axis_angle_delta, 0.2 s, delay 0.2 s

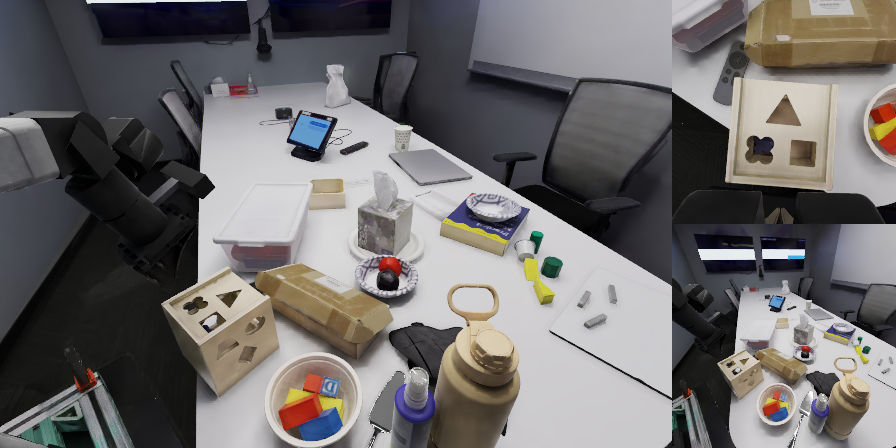R 223 132 225, 39 5 -92, 8 -100 -2, 1. Camera 135 -328 561, 60 60 -52, 69 -72 -4

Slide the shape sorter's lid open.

position: -1.4 0.2 -0.8; rotation: -0.26 0.74 -0.61 4.9; gripper: 0.1
